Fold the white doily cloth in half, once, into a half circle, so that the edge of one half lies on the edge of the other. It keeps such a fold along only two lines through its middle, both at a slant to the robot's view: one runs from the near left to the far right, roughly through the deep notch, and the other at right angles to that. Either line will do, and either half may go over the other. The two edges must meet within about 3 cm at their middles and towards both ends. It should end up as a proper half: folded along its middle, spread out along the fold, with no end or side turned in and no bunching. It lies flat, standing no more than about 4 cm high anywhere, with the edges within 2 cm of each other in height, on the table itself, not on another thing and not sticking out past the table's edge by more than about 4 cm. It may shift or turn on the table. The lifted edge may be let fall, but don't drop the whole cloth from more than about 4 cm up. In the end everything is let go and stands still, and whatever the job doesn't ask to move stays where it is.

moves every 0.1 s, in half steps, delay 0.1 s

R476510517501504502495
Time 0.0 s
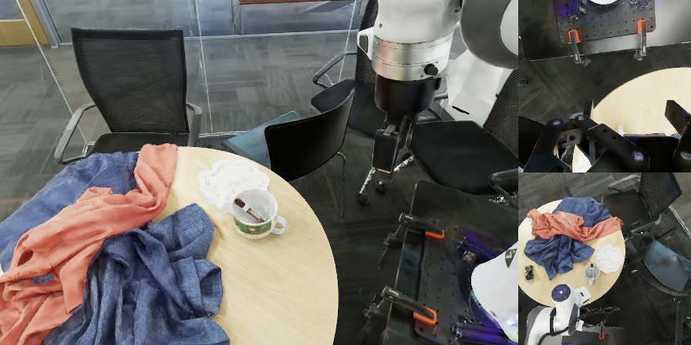C545 R558593347520598498446509416088e652494305

R452518532501508504495
R432528548502512506500
R440524547501512502500
R432524554501514502495
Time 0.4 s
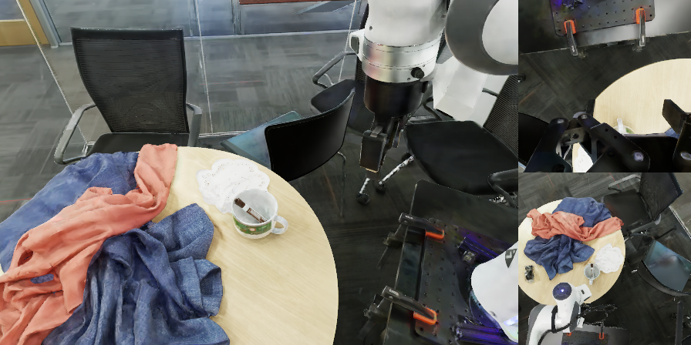C545 R553595350516599499444508418083e648493307

R426524560501514502495
R417526566501516504500
R431520556501514502500
R429524557501514502495
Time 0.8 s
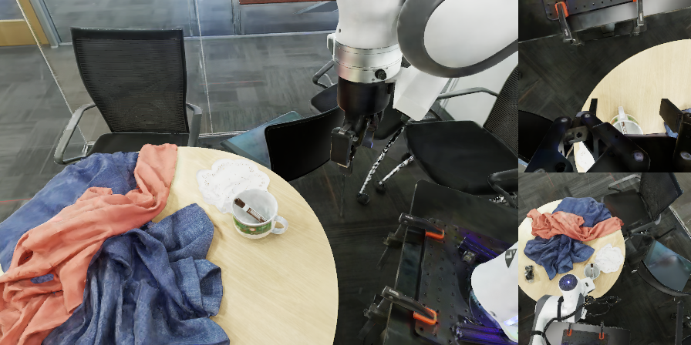C545 R544599356513599498439507421078e638490311

R424524561503514501495
R417526566503514503500
R431522556503512501500
R430526559503512501495
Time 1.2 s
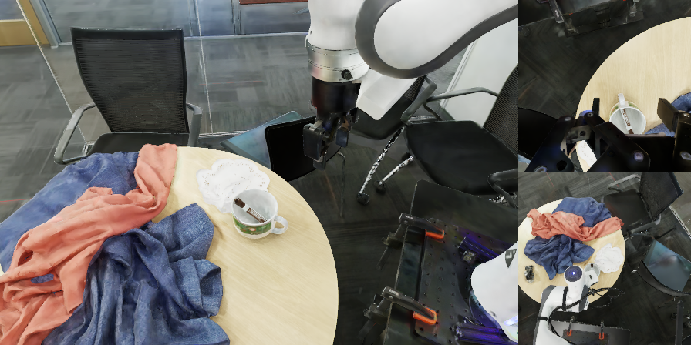C545 R533603363510599498434505425073e626489318

R427528562503514503495
R418530567504516505500
R432526558503514503500
R430528559503512501495
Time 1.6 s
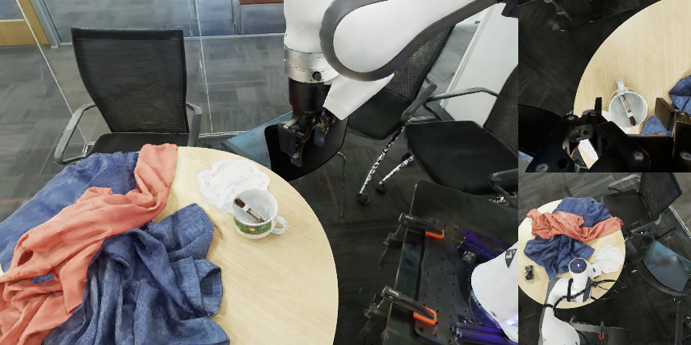C545 R525607369507600498431504428068e617489323

R427530562503514503495
R418532567504514505495
R432528558503512503500
R430532559503512503495
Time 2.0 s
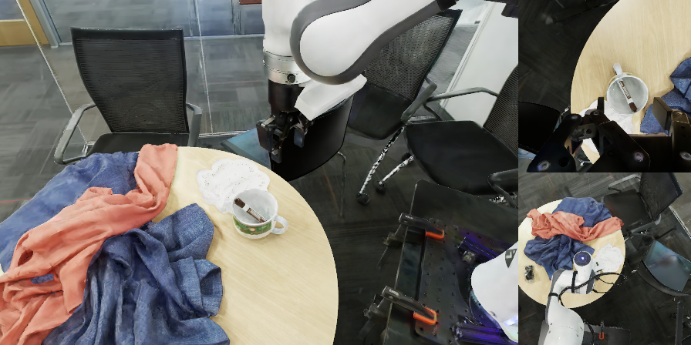C545 R516611375504600499427502432063e608491328

R426534560503514503495
R420536567504516505495
R432530558503512503500
R430534559503512503495
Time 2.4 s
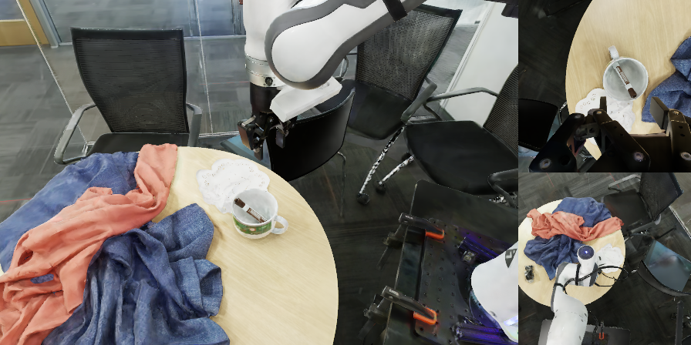C545 R507616382502600499423501436057e599494333

R426536560501514504495
R419538565502514506500
R431532556502512506500
R429536557502514506495
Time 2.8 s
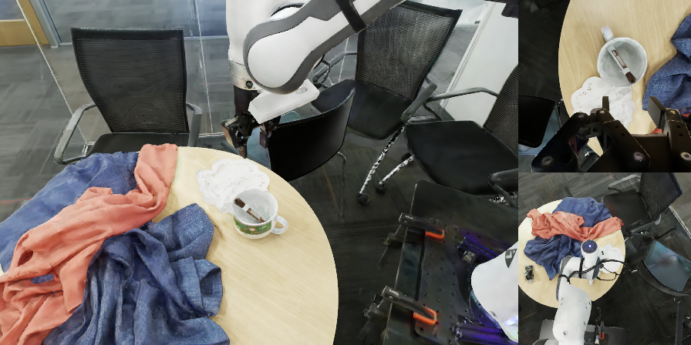C545 R498621388499600500420499440052e591499339

R425540557502514506495
R418542561502516506500
R430536553502512506500
R428542553502514506495
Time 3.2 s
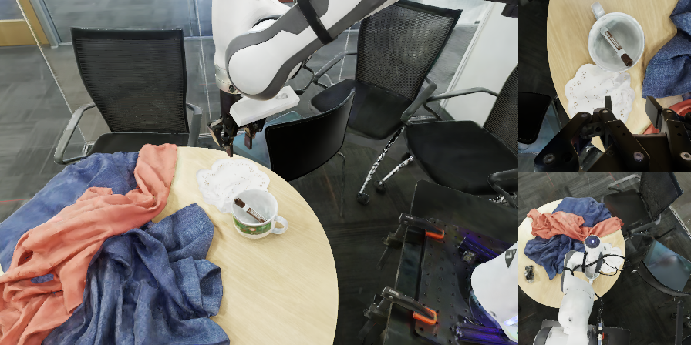C545 R489627395497600501417498444047e584505343

R426546554502514506495
R419550559501516508500
R431542550500514506500
R431548550500514506495
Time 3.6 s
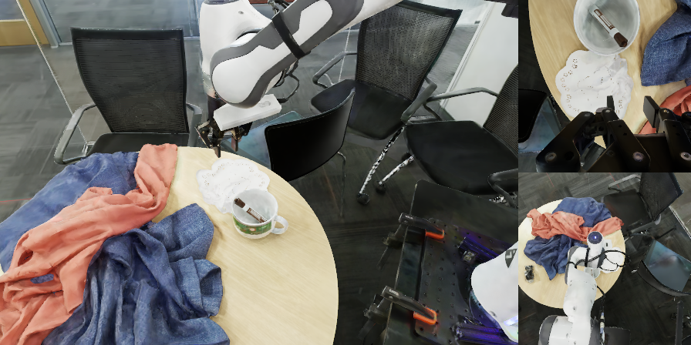C545 R480634401494600503414496449042e576513348

R426552550501514508495
R423554551501516508500
R433548545501514508500
R440548540500512506495
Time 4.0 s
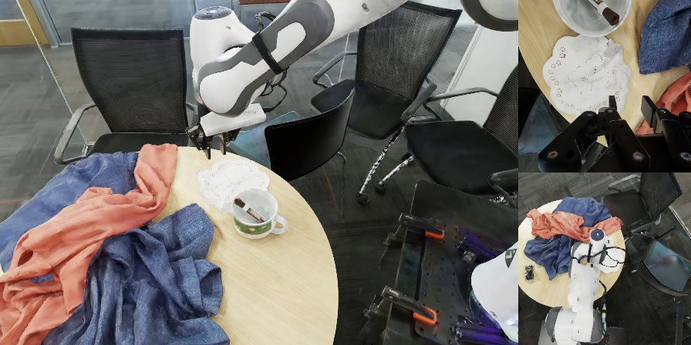C545 R472641407492600504411494454037e570521352

R449544535500512506495
R454538531500510506500
R459534527500510506500
R464528523500508506500
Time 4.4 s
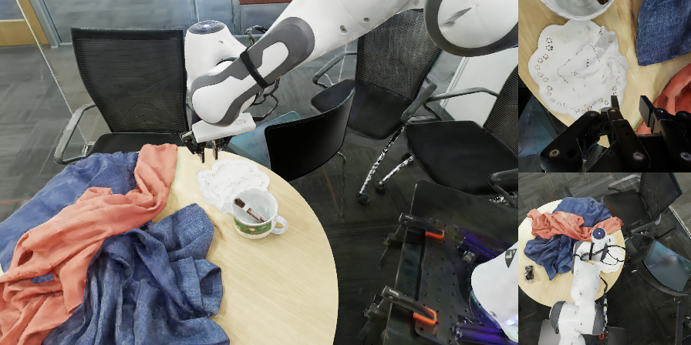C545 R468648410490599505410493457032e566528354

R469522520499508504500
R473518518499508504500
R473514518499508504500
R474514518499506504500
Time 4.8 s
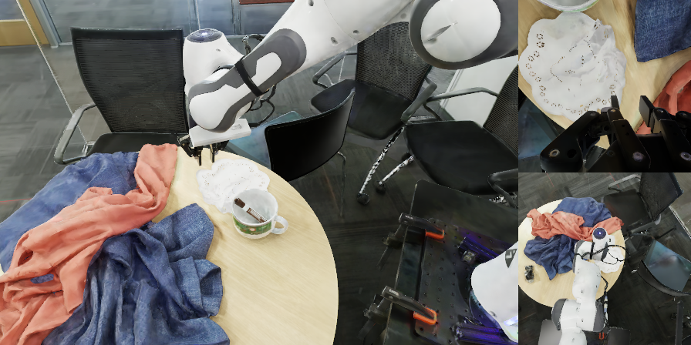C545 R466651411489599505409492459032e564532355

R474514518501506504500
R478510514501506504500
R481506513501506504500
R482502510
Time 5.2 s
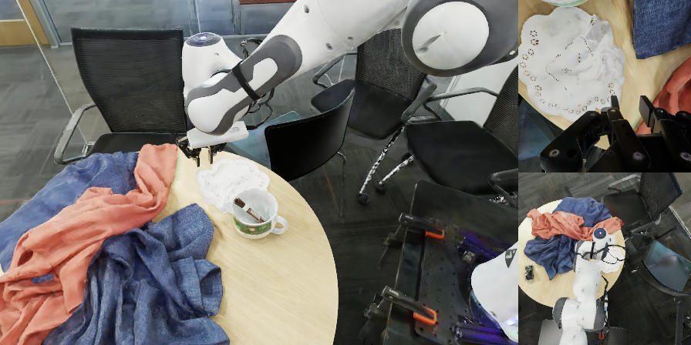C545 R464653412488599505409491460032e563534356

R484500510
R486498509
R488498508
R489500506
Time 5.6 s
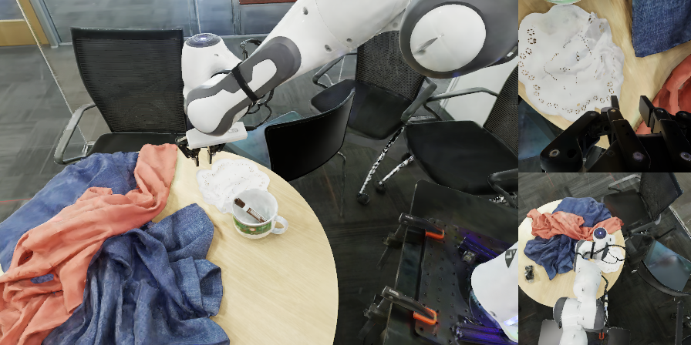C545 R463653413488599506409491461032e563535356

R492500503
R494502502
hold
hold
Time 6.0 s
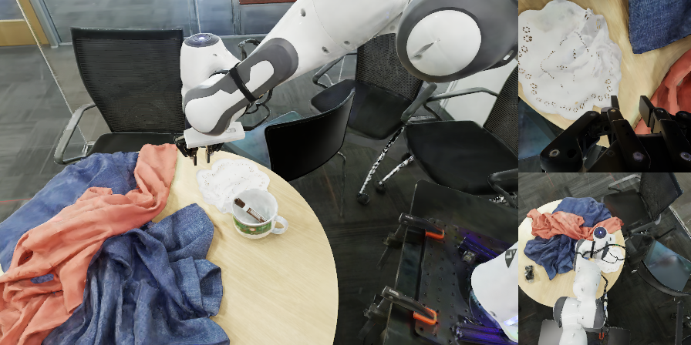C545 R462653414487599506408490462032e562536356

hold
R504498499
R504498499
R504498499
R504498499
R504498499
R504498499
R501528497
R497558497
R494586496497502499500
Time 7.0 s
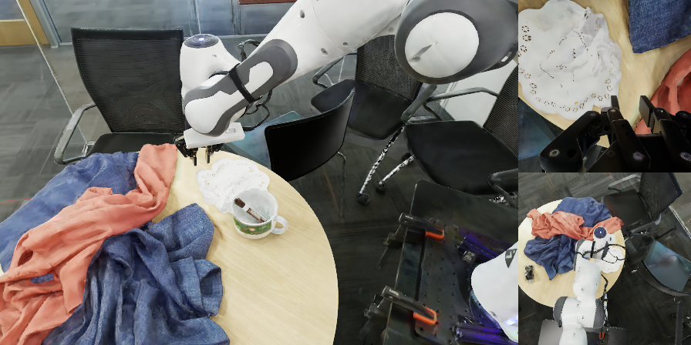C545 R462655414487599506408491462032e562537356

R489578500
R482580502
R478574504
R476570504
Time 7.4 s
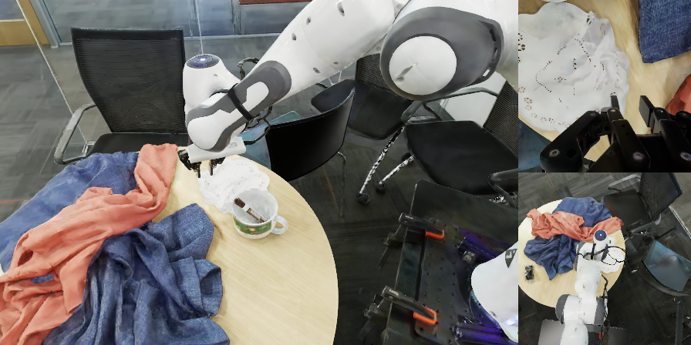C545 R463667413489599505408492462032e559544357

R476564504502502506500
R476554504502502506500
R480536505
R482530504
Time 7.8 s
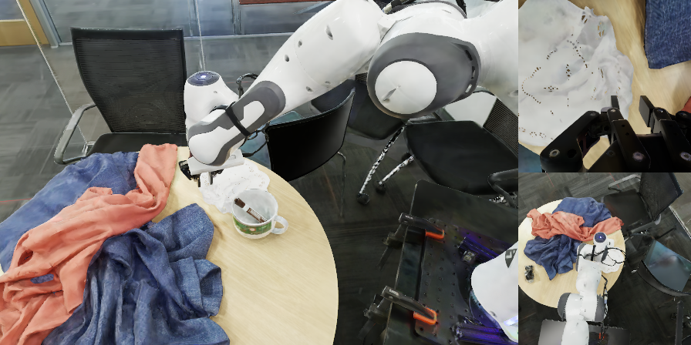C545 R462675413489599505408491463032e557550358

R484524503
R486524503
R486524503
R486524503
